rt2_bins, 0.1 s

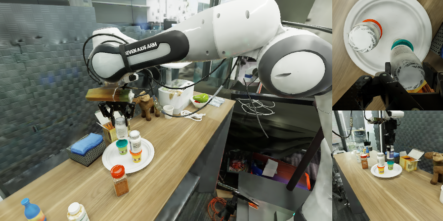R 704 8 156, -1 1 -100, 92 40 0, 46. Camera 301 429 530, 37 -79 -49, -90 -43 0

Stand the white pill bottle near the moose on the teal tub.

0 128 129 124 128 128 128 237
